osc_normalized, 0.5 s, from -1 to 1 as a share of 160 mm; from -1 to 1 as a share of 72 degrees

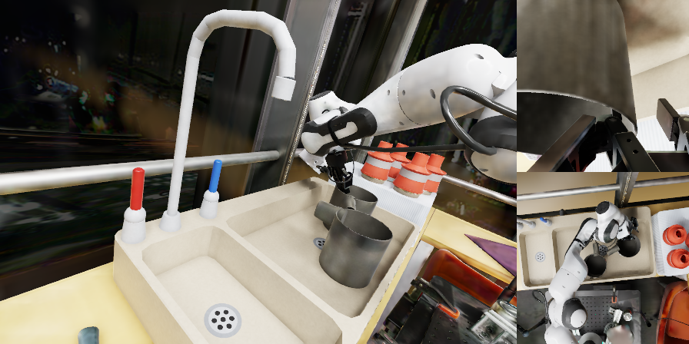R 665 -256 141, -27 -51 -82, 88 -47 0, 40. Camera 313 576 428, 64 -69 -34, -66 -72 23

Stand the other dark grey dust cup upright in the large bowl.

[0.001, 0.003, 0.017, 0.000, 0.000, 0.000, 0.13]
